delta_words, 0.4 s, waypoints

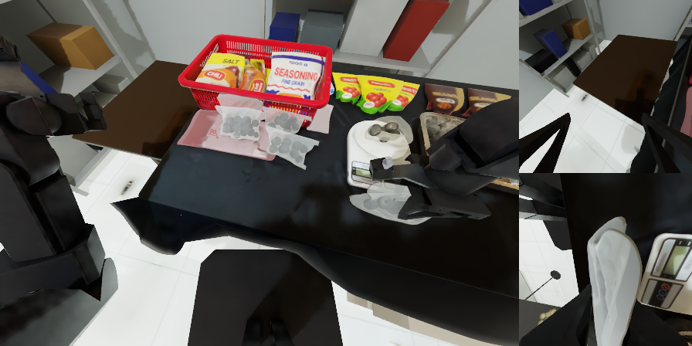R 270 303 100, -4 99 -16, 20 16 97, 29. L -395 233 282, -38 54 75, 93 18 33, 99. Base. Camera 380, 0 86 51, 100 0 0

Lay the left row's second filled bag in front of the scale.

R right 13 down 21 near 9 tipnear 1 cw 1 close 29 L right 0 B500500500
